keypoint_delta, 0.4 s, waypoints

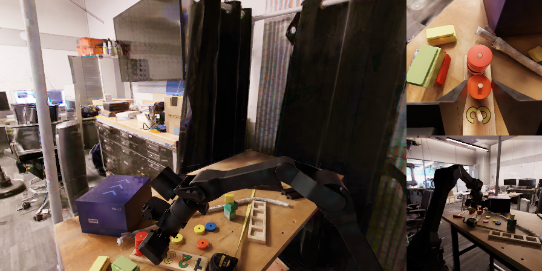R -139 427 459, -57 80 16, 28 0 96, 33. Camera 480, 0 25 97, 100 1 0

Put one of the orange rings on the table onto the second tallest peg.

R500496499495500483506500521
